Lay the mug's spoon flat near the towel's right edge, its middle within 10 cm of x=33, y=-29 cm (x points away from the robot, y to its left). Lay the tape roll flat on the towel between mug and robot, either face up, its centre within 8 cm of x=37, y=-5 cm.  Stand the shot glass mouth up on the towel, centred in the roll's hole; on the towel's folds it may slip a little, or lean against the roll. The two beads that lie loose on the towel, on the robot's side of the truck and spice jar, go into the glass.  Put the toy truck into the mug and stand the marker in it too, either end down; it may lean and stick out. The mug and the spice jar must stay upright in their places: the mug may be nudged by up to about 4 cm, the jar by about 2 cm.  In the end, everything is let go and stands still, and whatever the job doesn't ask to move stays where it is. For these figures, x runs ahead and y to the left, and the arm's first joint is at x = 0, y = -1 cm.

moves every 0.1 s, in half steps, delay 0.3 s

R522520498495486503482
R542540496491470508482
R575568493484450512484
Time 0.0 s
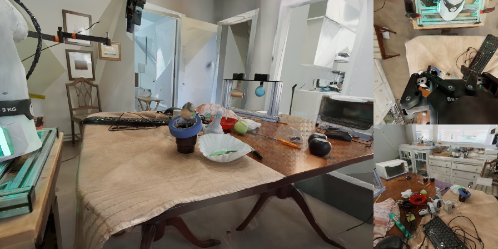C513 R459471394493599492454504589089e352396357

R602588491480436517494
R619598490476428519500
R629600491476424521500
R632600491476422521500
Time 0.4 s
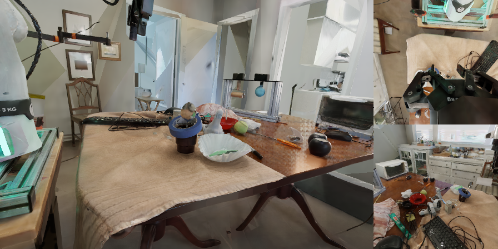C513 R464477393492599487441506581070e358393360

R633598493476422521500
R632596491476422521500
R632594491475422520500
R619580492478432518500
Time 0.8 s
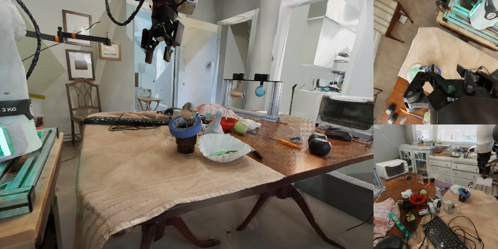C513 R479493392491596472415507552070e379390368

R604568494481442516500
R572540497487462510500
R549516497493478504500
R531498498496488500500
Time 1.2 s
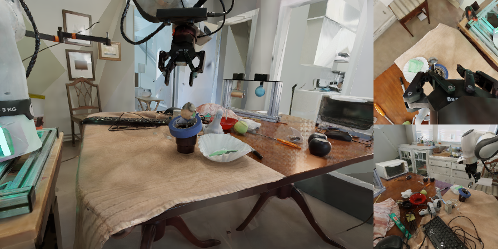C513 R495507391495591458402502518070e399391378

R521490497499492498500
R517488497499494498500
R516490495
R511492496
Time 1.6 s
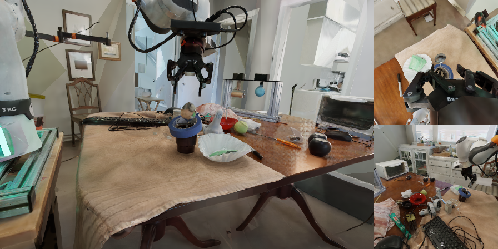C513 R500512391496589455400499507070e406394381

R508496498
hold
hold
hold
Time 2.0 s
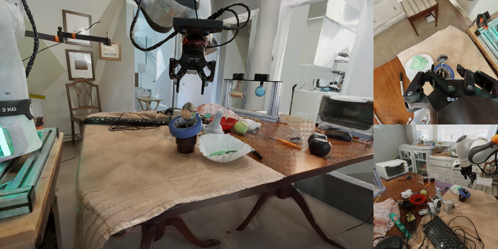C513 R502511390497589454400500505070e406394381

hold
R498524485500496500500
R497546472500492500500
R494564462500492500500
R491572457501494502500
R490570459
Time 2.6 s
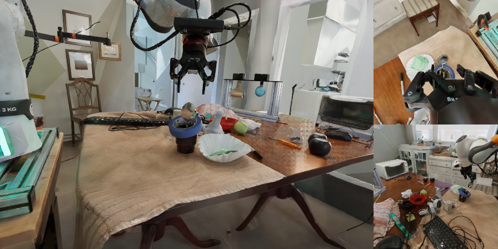C513 R503511390498589454400500503070e407394382

R490564464
R491544477
R492524486
R492510495
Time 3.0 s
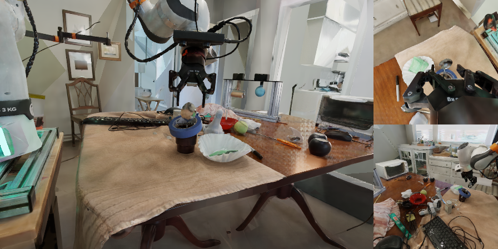C513 R503521384500589453400500500070e410395382

R494504497
R494502497
R494502497
R494502497
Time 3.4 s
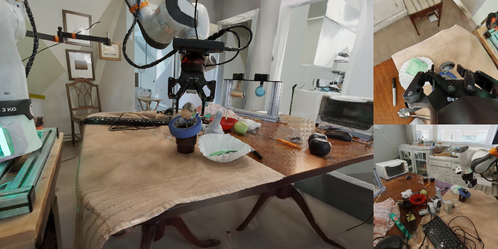C513 R503525382499589454400499500070e412396382

R492500498
R493498500
R494496501
R497496502
R498496501
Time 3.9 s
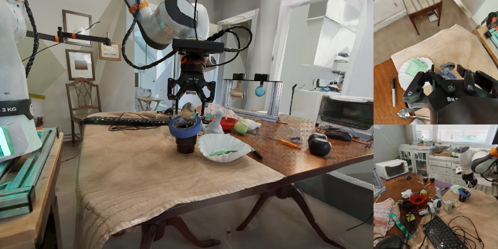C513 R503526381499589454400499500070e412396382

hold
hold
hold
hold
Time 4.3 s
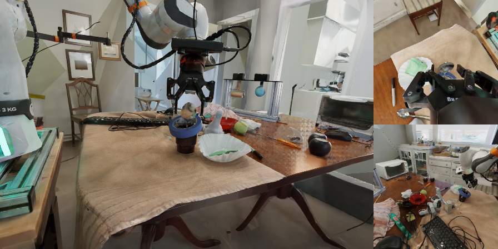C513 R502525382499589454400499500070e411396382

hold
R500500500499500498460
R501500502499500498460
R501500502500502500460
R499500503500502500460
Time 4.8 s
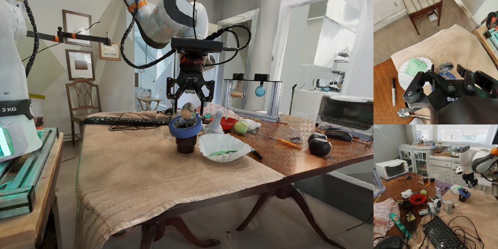C513 R502525381500589454400499500069e411396381

R500500500500502500460
R500500500500502500460
R500500500500502500460
R500500500500500500460
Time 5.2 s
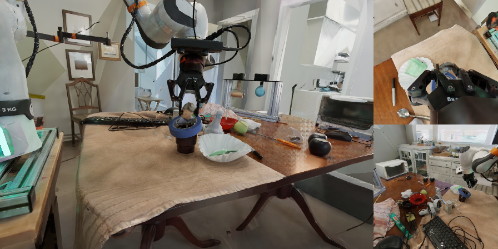C513 R502525381500589454400500500045e411396382

hold
hold
hold
hold
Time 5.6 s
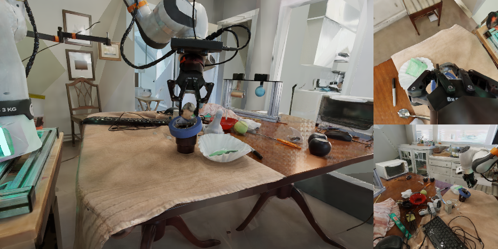C513 R502525381500589454400500500045e410395381

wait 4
R500474488505500501490
R501450474512500500490
R496422446526504501490
R487404427541508503490
R472414405561514501490
R460430398574520500490
R442482395576526495490
R433528398573532489490
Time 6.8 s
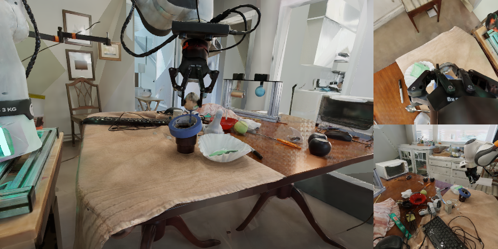C513 R503514372498595468400499506045e402392375

R424576408564536486490
R422604416554538485490
R424618419546540484490
R428620417544540483490
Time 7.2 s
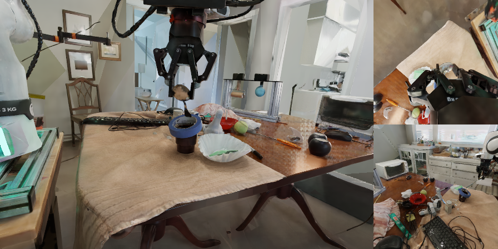C513 R496512356497600502402497520045e393390366

R443624424534534487490
R459626431523528488490
R483622452512516493490
R499620468502506496490
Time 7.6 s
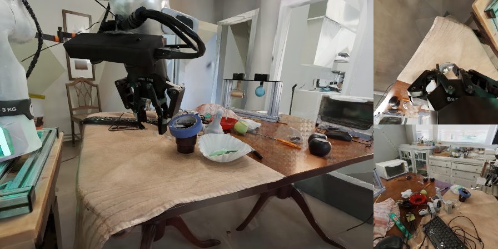C513 R482529344508596529409495541045e395391362

R513598478
R522576482
R527558482
R527546482
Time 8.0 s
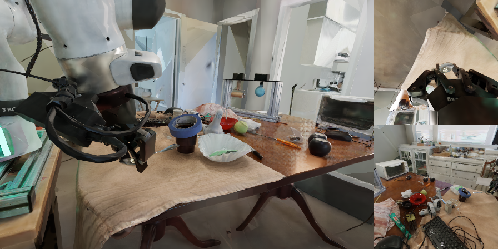C513 R476546338515592537414494550045e409395363

R524530481
R522518482
R520510483
R521504485499498494490
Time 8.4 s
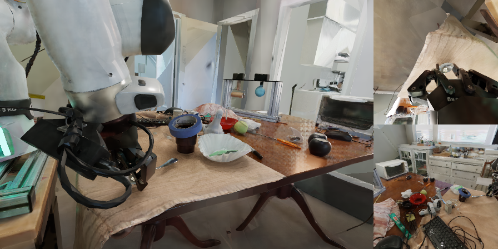C513 R476555338513593536413493549045e420400365

R516504488
R510504494
R504502500
hold
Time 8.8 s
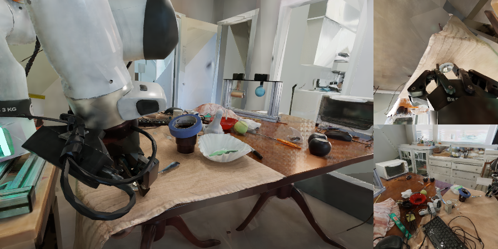C513 R478556337514593535413495549045e422401365

hold
hold
hold
R498498501500502500514
